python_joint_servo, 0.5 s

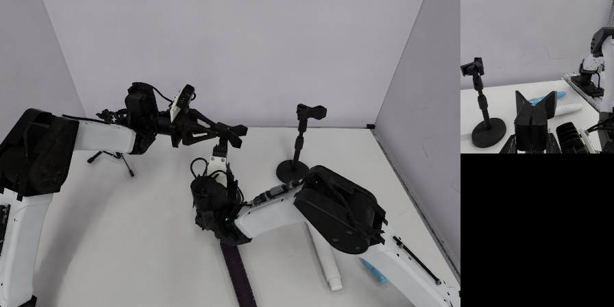R joints 62 145 95 43 71 8, 411 23 123, 98 -17 -5, 18 98 1, 24. L joints -22 128 89 44 80 -5, 409 49 249, -23 -97 0, -97 23 0, 27. Camera -182 8 680, 76 0 -65, 0 -100 1
right.servo_j([1.075, 2.539, 1.667, 0.755, 1.248, 0.132])
right.gripper.move(0.024)
left.servo_j([-0.392, 2.230, 1.559, 0.766, 1.404, -0.091])
left.gripper.move(0.027)

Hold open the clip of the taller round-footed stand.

right.servo_j([1.079, 2.538, 1.667, 0.713, 1.244, 0.152])
right.gripper.move(0.000)
left.servo_j([-0.395, 2.326, 1.509, 0.757, 1.415, -0.076])
left.gripper.move(0.000)
